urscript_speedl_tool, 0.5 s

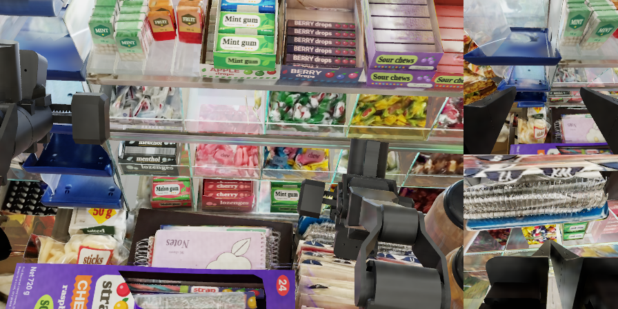R 213 919 484, 10 87 48, -98 0 21, 0. L -242 624 482, 6 64 76, 100 -2 -7, 86. Camera 1061, 0 84 54, 100 0 0

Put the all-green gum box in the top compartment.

speedl(in_tool([0.034, 0.001, 0.036, 0.04, 0.16, -0.04]), a=5) # right
rq_move(255) # right
speedl(in_tool([0.000, 0.000, 0.000, 0.00, 0.00, 0.00]), a=5) # left
rq_move(0) # left
